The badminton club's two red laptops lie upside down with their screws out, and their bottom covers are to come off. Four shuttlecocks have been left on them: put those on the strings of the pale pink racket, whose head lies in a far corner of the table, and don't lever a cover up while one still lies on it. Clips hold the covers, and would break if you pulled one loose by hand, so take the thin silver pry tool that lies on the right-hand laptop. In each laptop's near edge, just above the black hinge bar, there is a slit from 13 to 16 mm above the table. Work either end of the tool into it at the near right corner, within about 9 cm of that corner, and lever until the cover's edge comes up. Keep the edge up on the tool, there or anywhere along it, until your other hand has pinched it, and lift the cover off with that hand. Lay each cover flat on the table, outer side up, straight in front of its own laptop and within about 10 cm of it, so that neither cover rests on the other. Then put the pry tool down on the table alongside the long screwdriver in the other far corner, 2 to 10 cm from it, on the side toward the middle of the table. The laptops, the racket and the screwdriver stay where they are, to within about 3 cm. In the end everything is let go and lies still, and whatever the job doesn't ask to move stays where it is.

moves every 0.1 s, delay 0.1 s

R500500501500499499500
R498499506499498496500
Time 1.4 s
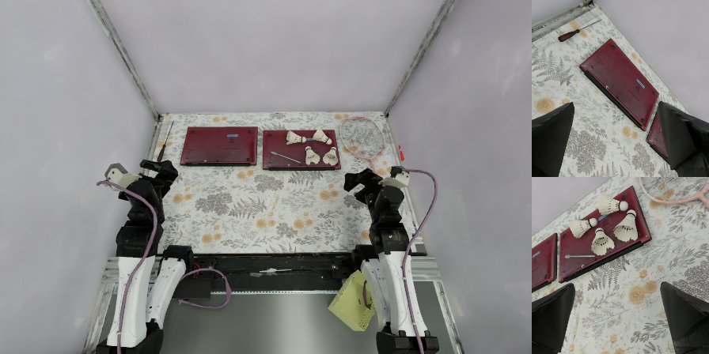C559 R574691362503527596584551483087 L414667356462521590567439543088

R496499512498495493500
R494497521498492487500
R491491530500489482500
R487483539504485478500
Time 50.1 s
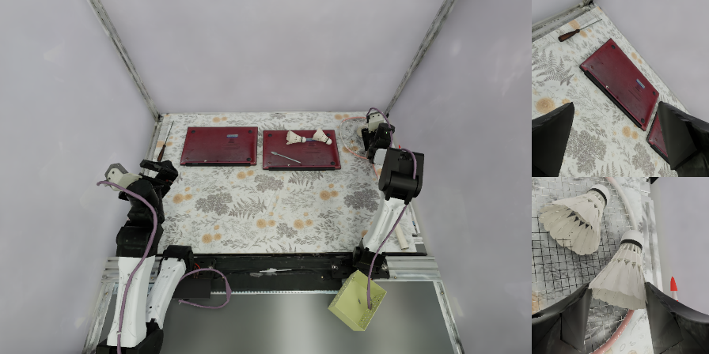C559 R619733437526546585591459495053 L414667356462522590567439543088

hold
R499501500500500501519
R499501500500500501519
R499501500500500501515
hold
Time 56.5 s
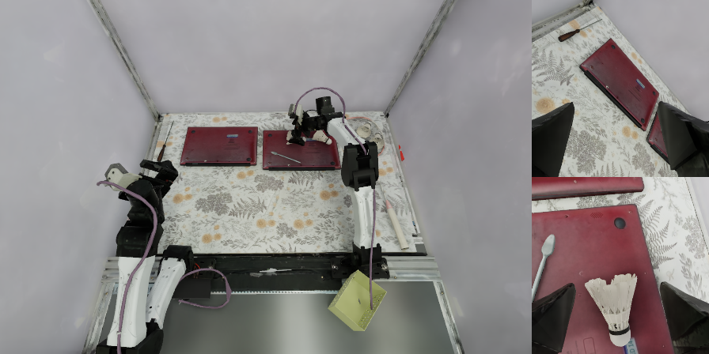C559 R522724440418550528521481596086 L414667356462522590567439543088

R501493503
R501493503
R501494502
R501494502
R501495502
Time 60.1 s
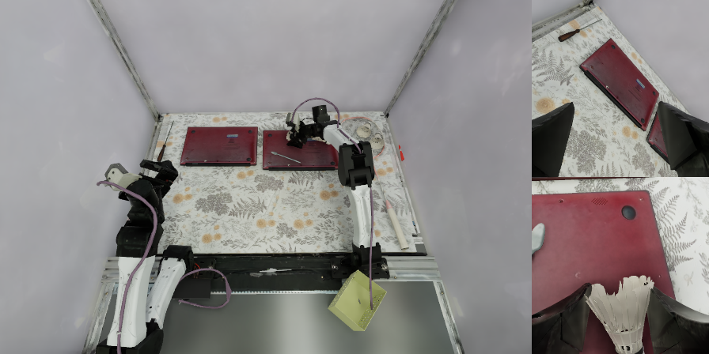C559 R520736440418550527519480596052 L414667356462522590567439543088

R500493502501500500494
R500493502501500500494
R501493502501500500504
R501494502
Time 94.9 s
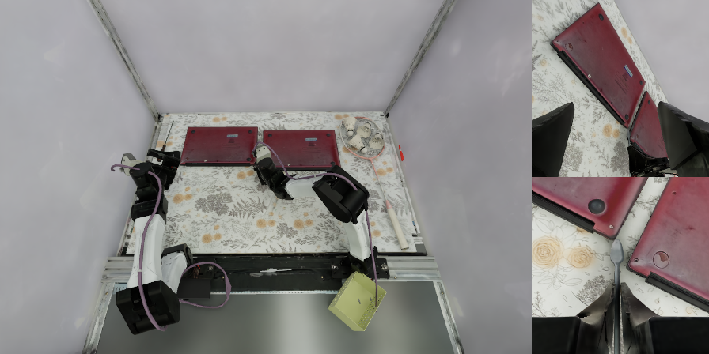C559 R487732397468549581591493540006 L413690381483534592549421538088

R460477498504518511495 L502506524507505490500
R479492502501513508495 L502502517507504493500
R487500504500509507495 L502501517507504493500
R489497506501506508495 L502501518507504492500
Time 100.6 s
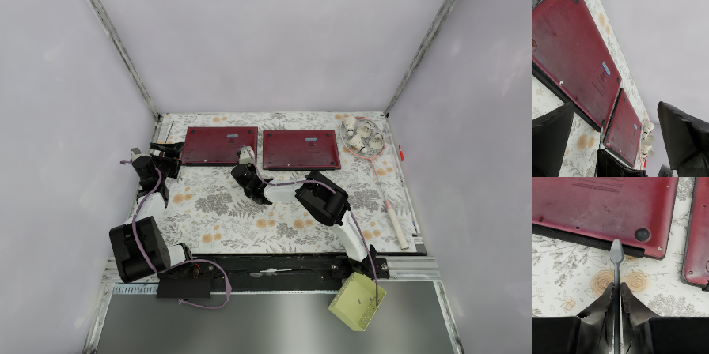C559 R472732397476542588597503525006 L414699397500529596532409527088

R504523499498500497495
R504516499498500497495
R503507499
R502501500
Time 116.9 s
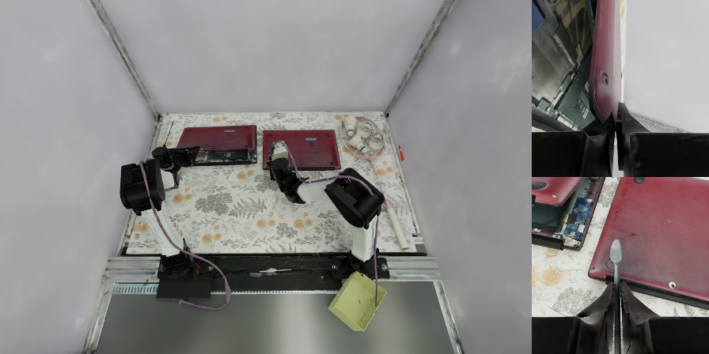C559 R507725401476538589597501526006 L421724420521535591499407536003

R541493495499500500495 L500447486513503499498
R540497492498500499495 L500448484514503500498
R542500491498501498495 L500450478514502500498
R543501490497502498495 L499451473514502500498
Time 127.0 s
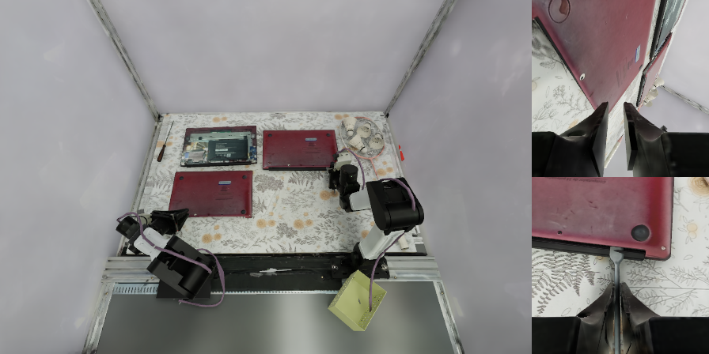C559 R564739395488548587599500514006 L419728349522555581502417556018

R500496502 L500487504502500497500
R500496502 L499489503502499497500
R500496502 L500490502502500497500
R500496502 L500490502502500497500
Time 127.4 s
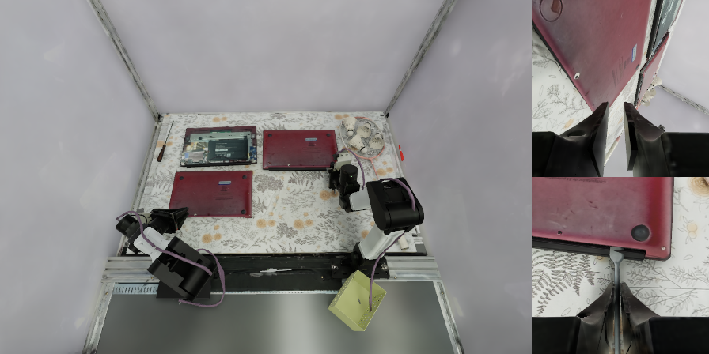C559 R564739395488548587599500514006 L419727349522555581501417556018

R500497502 L500491502501500497500
R500497502 L499492502
R500497501 L499494502
R500498501 L500497501
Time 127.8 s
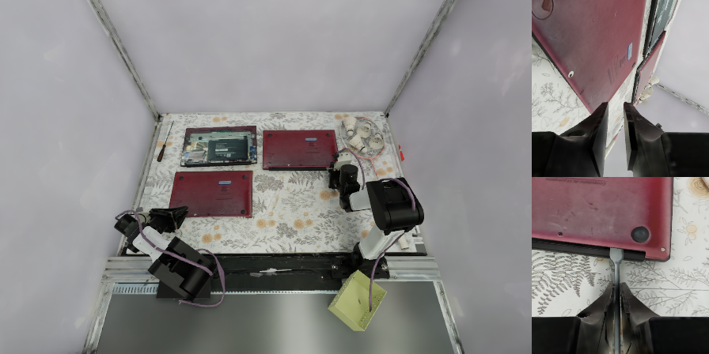C559 R564739395488547587599500514006 L419725350524553581500416555018

R500498501 L501500500
R500498501
R500498501
R500498501
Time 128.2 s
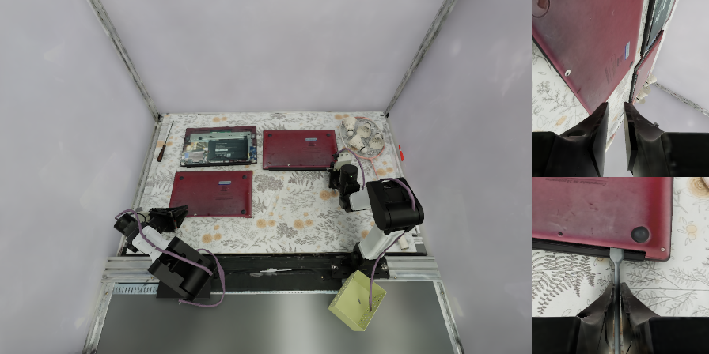C559 R564739395488547587599500514006 L419724350524553581499416555018

R500498501
R500498501
R500498501
R500498501
R500498501 L500502502500505508520
R500498501 L500503503500510515520
L498504506501514521515
L492505508501514527500
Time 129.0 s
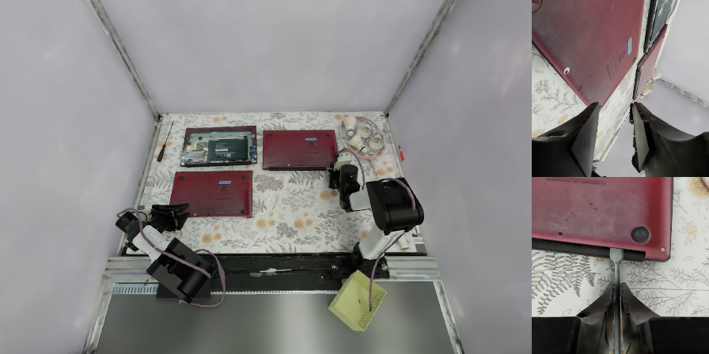C559 R564739395488547587599500514006 L421724350528554579508416554038

L488507511502514529500
L486508512503514531500
L484507514504514531500
L483506515504514532500
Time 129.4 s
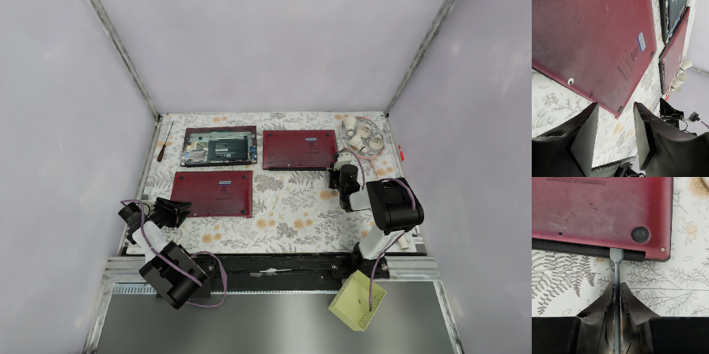C559 R564739395488547587599500514006 L422726352529558576531419550038

L483504517505514532500
L483503519506514533500
R500498502 L483502520508514532500
R500497502 L483501522509513532500
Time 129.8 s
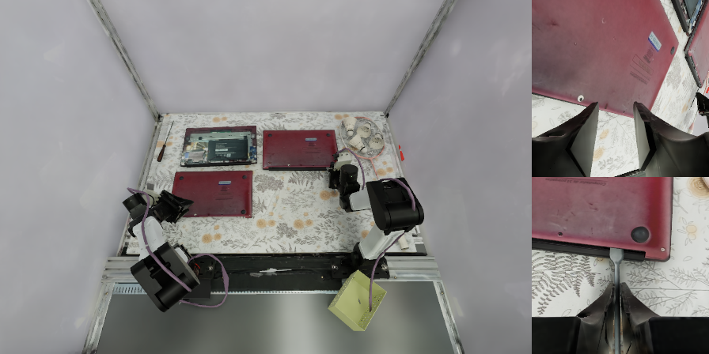C559 R564739395488547587599500514006 L421727356527563573560430538038

R500497503 L483498524510513532500
R500496504 L483496526510513533500
R499496505 L484493528511513533500
R499495505 L484492529512512532500
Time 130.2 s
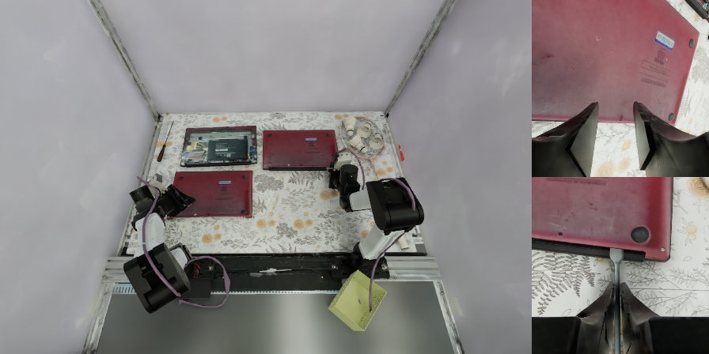C559 R564739396488547587599500514006 L421728361524564573580444522038

R499495506 L486490529513512532500
R499494506 L487489530514511531500
R499494507 L489486531515511531500
R499494508 L490484533516511531500
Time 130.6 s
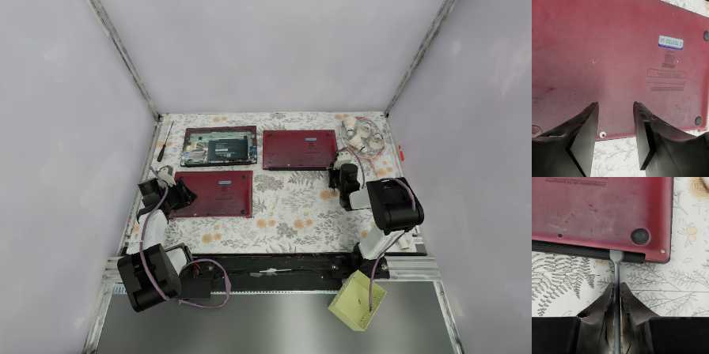C559 R564738396488548587599500514006 L423727367522563575593463504038

R498494509 L492481534517510531500
R498494510 L494479535518510531500
R498494511 L496477535519510530500
R498494511 L497475535520509530500
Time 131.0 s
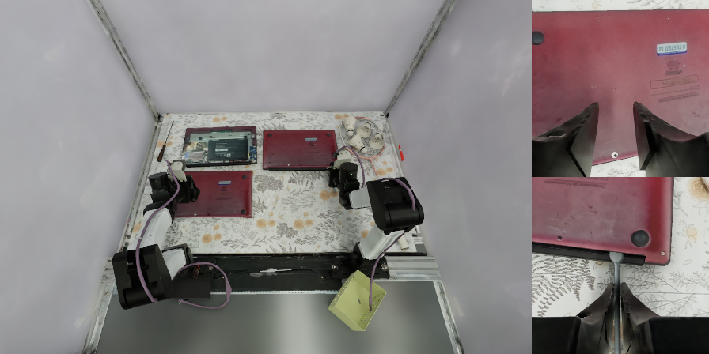C559 R564738397488549586599500514006 L426726373520559578598486485038

R498495511501500500495 L500473535521509529500
R498495510 L503471535521509529500
R498494509 L506470534522508528500
R498494508501499500495 L508469534522508528500
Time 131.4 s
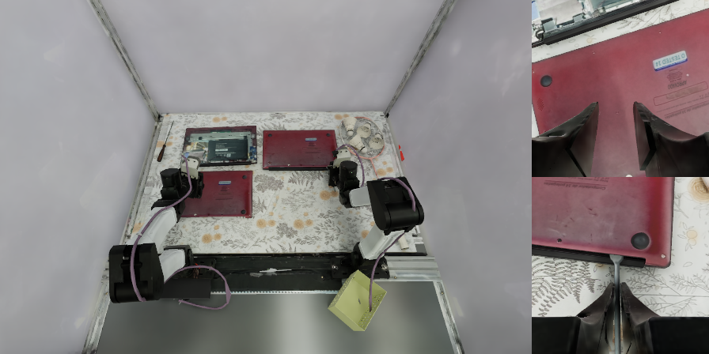C559 R564738397488550586599500514006 L431723379520554582595511470038

R498493508 L512468533523507527500
R498492508500499500495 L514467533523507527500
R499492507 L518466532523507527500
R499491507500500500495 L521465532523506526500
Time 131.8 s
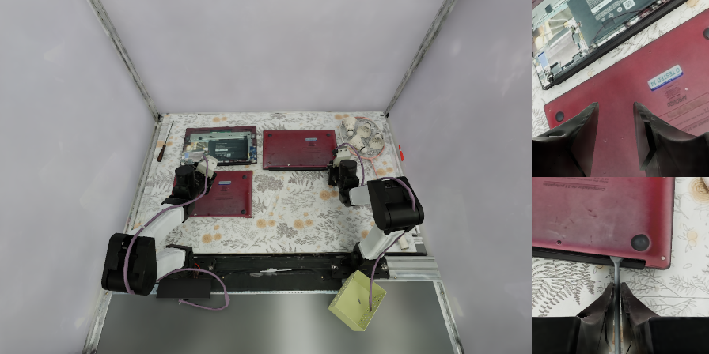C559 R564738398488551585599501514006 L438720384522548585585533459038

R499489506 L525465532523505526500
R499488505 L528466531523505525500
R499488505 L517469526520501518500
R499487504 L518471524519500517500
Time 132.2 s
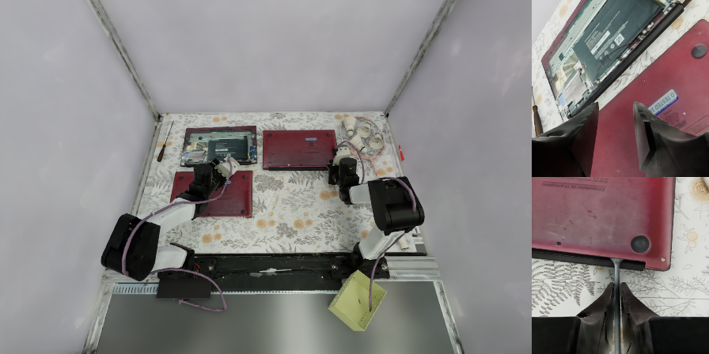C559 R564738398488553584599501514006 L452718390525542587565559453038

R499486504503500500495 L521472524519500516500
R499485504504500500495 L525474522517501515500
R499485504504500501495 L529478521516501515500
R499486504504500501495 L528479520516500514500
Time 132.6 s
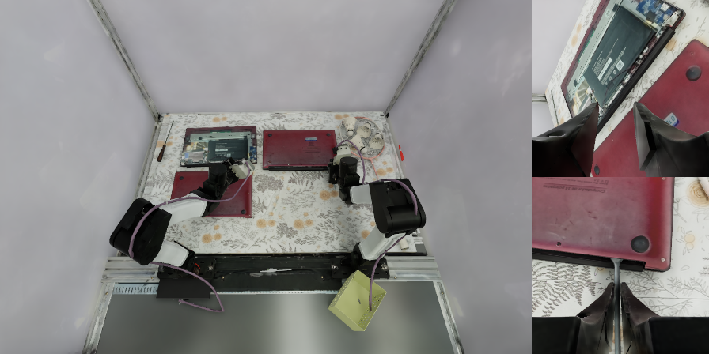C559 R564735399488552585599501514006 L461717394526538589552572454038

R499488503504500501495 L526480519516499512500
R499489502505500500495 L529483517515500512500
R499492501504499500495 L529485516515499512500
R499496498503499500495 L527484515514499510500
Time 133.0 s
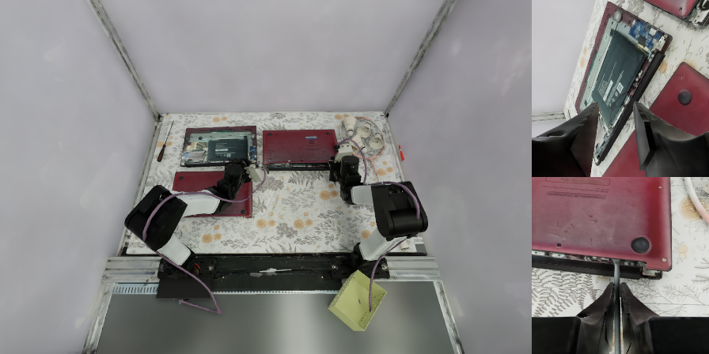C559 R564731400488546588599501513006 L473718397527536589537582456038

R499498496502499500495 L529487513514499510500
R499499494502500500495 L529489512513498509500
R499502493 L526489511513497508500
R499504491501499500495 L530493509512498508500
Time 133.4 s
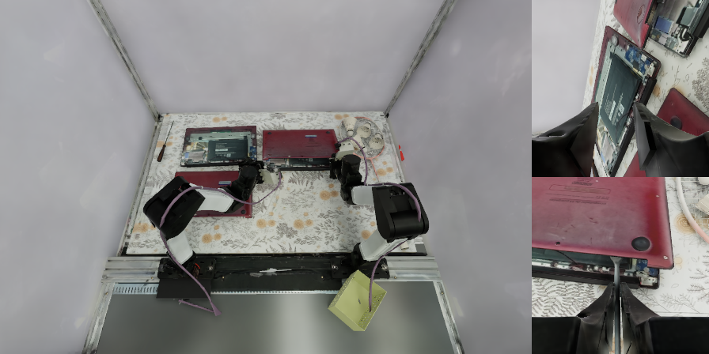C559 R564727402488541591599500513006 L485720398529534589524588459038

R499506490500499500495 L530495507512498508500
R499508489 L527494508512497507500
R499509490 L528498505511498507500
R499510490 L526499503511497507500
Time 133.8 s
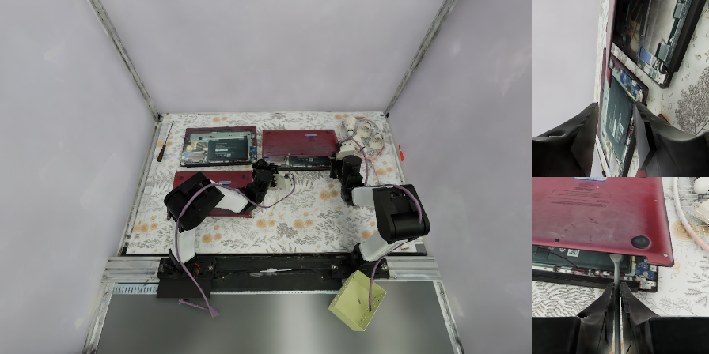C559 R564725402487538592599500513006 L496725398530533589513592462038

R499512490497500500495 L525498503511497506500
R500513489497500500495 L516494504510496503500
R500513489496499500495 L510493503509496502500
R499512491496499500495 L506491504509495501500
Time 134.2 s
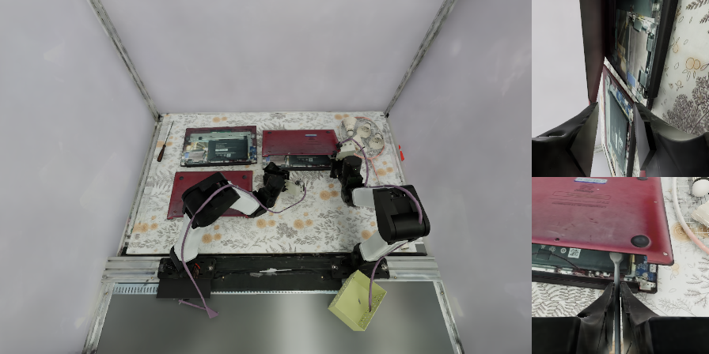C559 R564726401487538592599500513006 L505729397531532589504594465038

R499507495 L508492503509495501500
R499505497 L509494502508496501500
R500505497 L507494502507496500500
R499504498 L504492503507495500500
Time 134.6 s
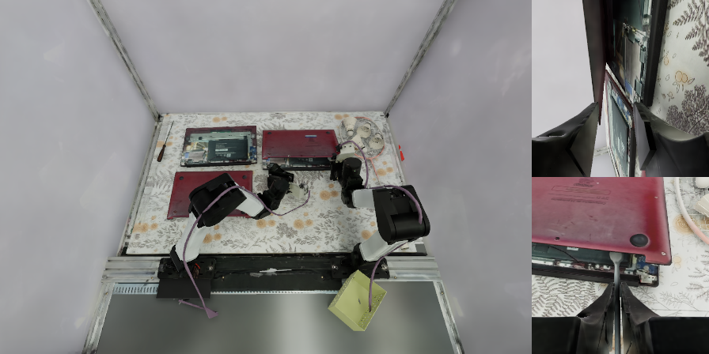C559 R564727400487539591599501514006 L509731397531531590500595467038

R500503498 L503490504507495499500
R500503499 L503491503507495499500
R500503499 L503492502506495499500
R500502499 L501492503506495499500
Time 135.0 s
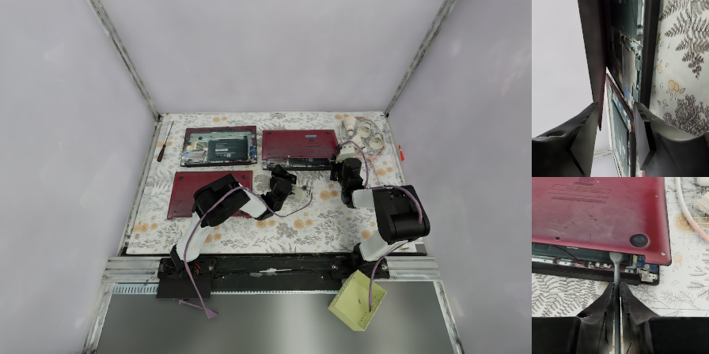C559 R564727400487539591599501514006 L511732396531530590498595469038

L499490504506495498500
L496489504506495498500
L495489505505494497500
L495489505505494497500
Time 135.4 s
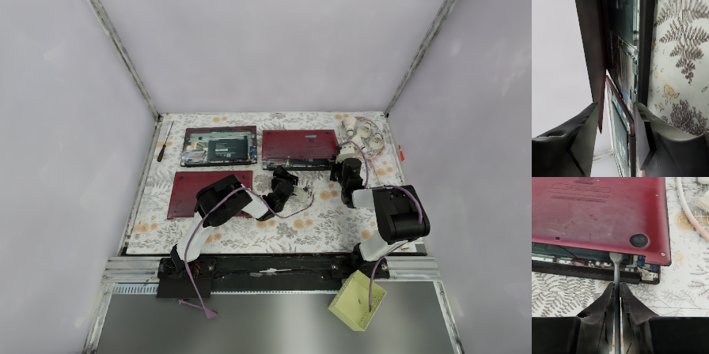C559 R564728400487540591599501514006 L512733396532530590497595470038

L495489504505494497500
L496490504504495497500
L497493502503497498500
L499496501
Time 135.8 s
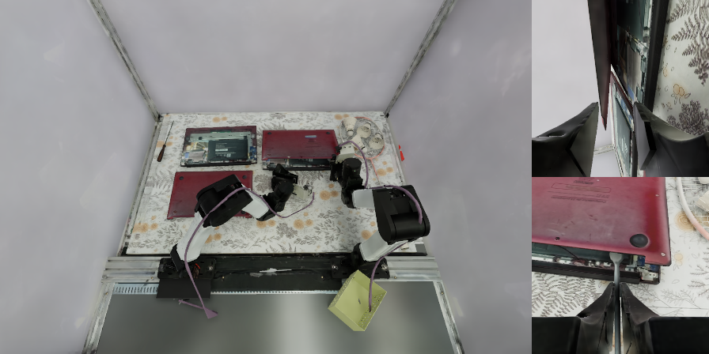C559 R564728400487540591599501514006 L511730397528526592500596473038

hold
hold
hold
hold
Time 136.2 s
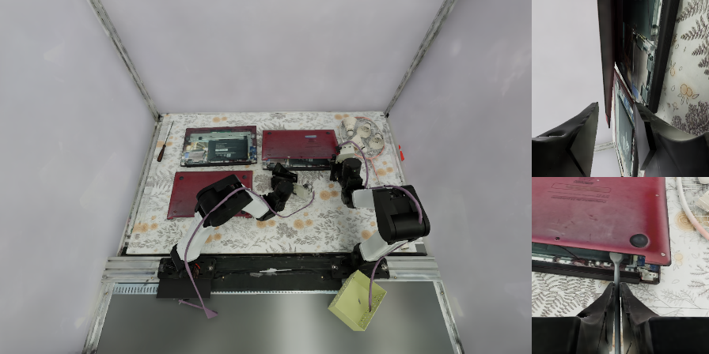C559 R564728400487540591599501514006 L511729397527524593501597474038

hold
L504500505
L506499511
L510498519
L511500525
L510503528498502503500
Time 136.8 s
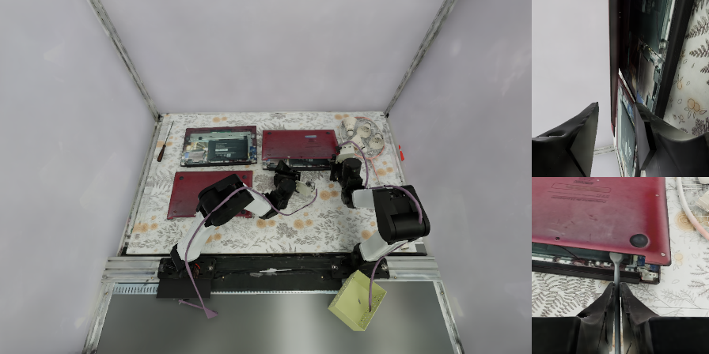C559 R564728400487540591599501514006 L516727401529522593504597476038

L505506529497501504500
L499509523497501504500
L497510519497501504500
L498511516497501504500
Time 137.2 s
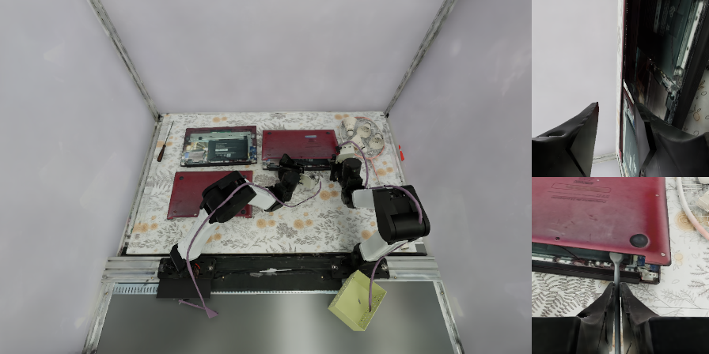C559 R564728400487540591599501514006 L518727407529522593503597476038

L498510516497501503500
L497507514498500503500
L494507513498500502500
L495507513498500502500
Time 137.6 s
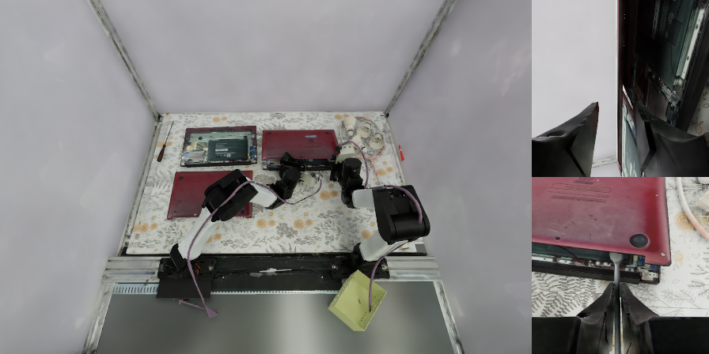C559 R564728400487540591599501514006 L519728410529522593502597476038

L495507514498500502500
L494507514498500502500
L494507512497500502500
L494506510497500502500
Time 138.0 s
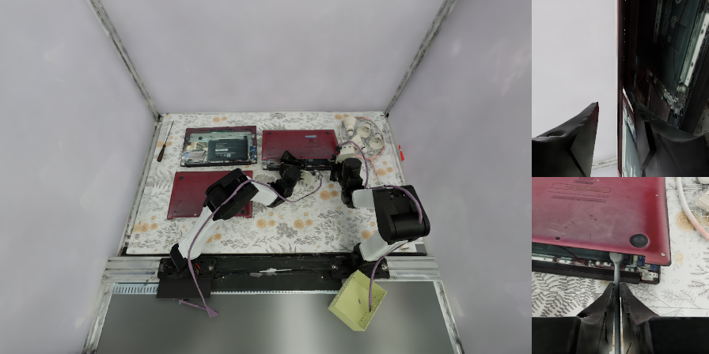C559 R564728400487540591599501514006 L520729413529522593502597476038

L494506509498500502500
L494506507498500502482
L493507506498500502482
L493505506498500502487
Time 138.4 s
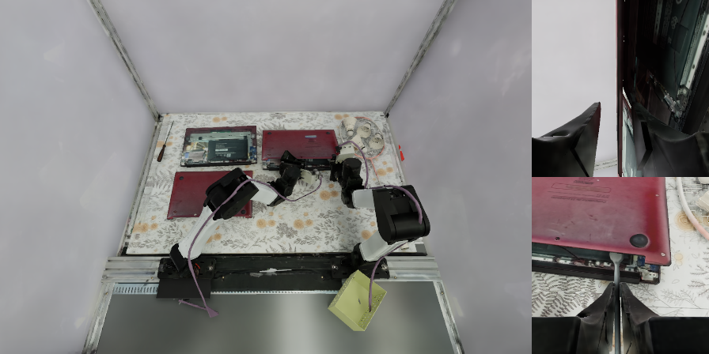C559 R564728400487540591599501514006 L520729413529523593501597476021

L493504506
L494504506
L496503503
L499502501
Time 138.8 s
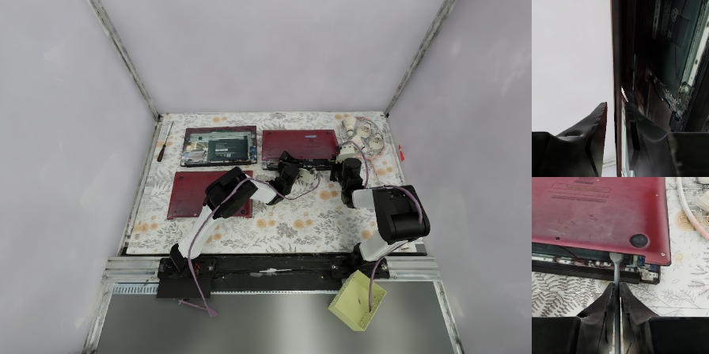C559 R564728400487540591599501514006 L518730415529524593500597474020

L502500499499501500480
L502500499500501500480
L501499499500500499488
L500502498
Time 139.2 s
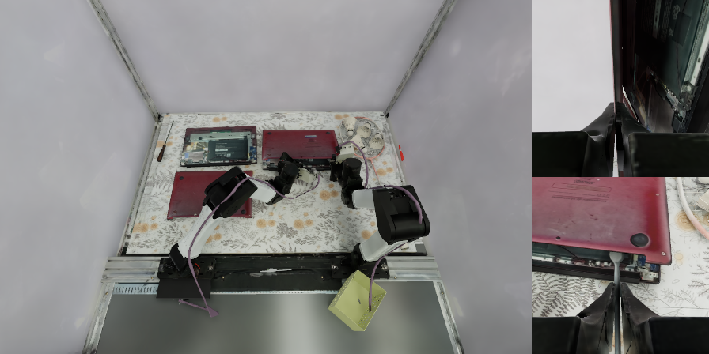C559 R563728400487540591599501514006 L518730415529524593499597475003

L500501498
L500501498
L500502498
L500502498
L500502498
hold
hold
L499502499
L499502499
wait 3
L499502500
hold
hold
L499498500
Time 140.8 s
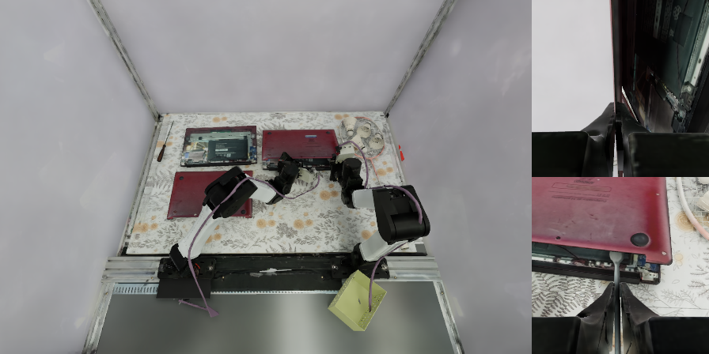C559 R563728400487540591599501514006 L518730415529524593500597475003

L499495500
R503500496 L499490501
R507500493 L499485501
R517500486499500499495 L500480501
R524498480 L500474501
R532496479498499499495 L500470500
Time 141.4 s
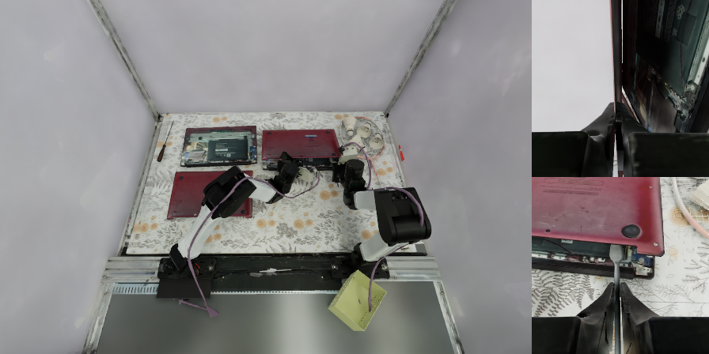C559 R568727397489539591599502512006 L518728415529526592501596473003

R535497479497498498495 L500466501
R526501483495496498495 L500466501
R525503484493494498495 L500464501504500501498
R527502486492494498495 L501461501505500502498
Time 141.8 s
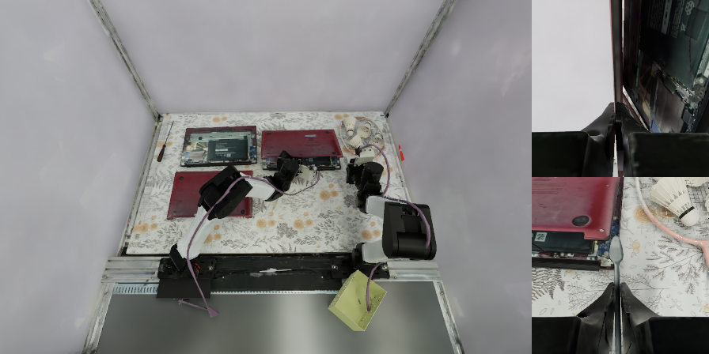C559 R580723393491538592600501509006 L517726415529529591501595469003

R528500488492494498495 L501459501506500502498
R528488492494494498495 L501456497507500501498
R525478495496493498495 L502453493508500500498
R521477495497493499495 L503451492509500500498
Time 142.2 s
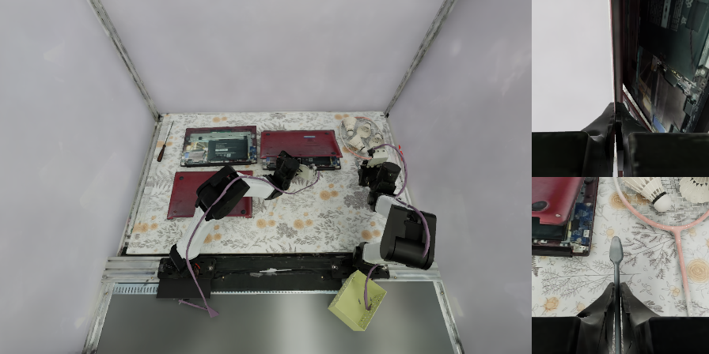C559 R593721390492543590600501508006 L516725413528533590500594466003

R520473494497493499495 L505450485509500500498
R517473493496493500495 L505449480510500499498
R514474494496493500495 L504450479510500499498
R511475494497494500495 L504452472510500498498
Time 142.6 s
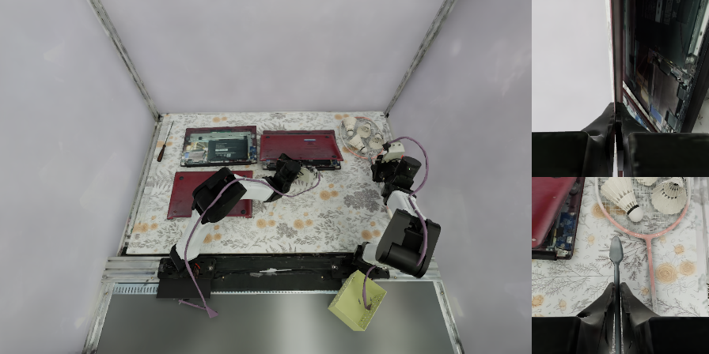C559 R602711390493543590600500508006 L516723407528535589498593464003

R508479494496494501495 L504453467510499498498
R505483494496494501495 L503456466510498498498
R501488495497495501495 L503458463509498498498
R496495496497495501495 L502459462509497497498
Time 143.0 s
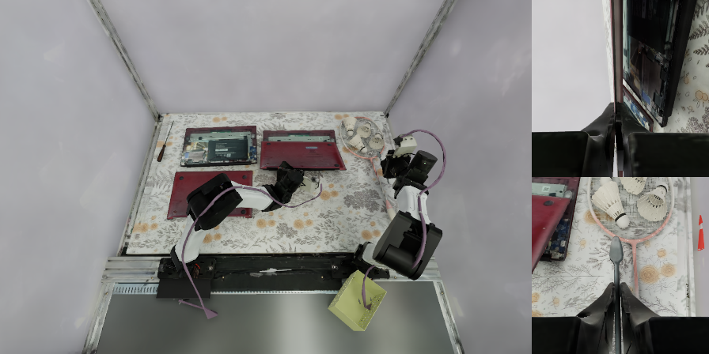C559 R607705389492543590600499510006 L517721395529536589498593463003

R493500497497495501495 L499461462508497498498
R494499498498496501495 L499462461508496498498
R496497499499497500495 L500464460508496498498
R496496500499497500495 L499466461508496498498
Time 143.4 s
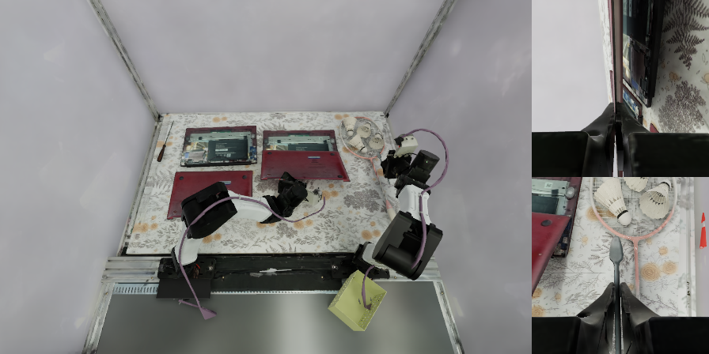C559 R606706388489545589599501511006 L518719381529536588498593463003

R497496500 L498468460507496498498
R498496501 L497470460506496498498
R498499500 L496470462506495498498
L496472464506495498498
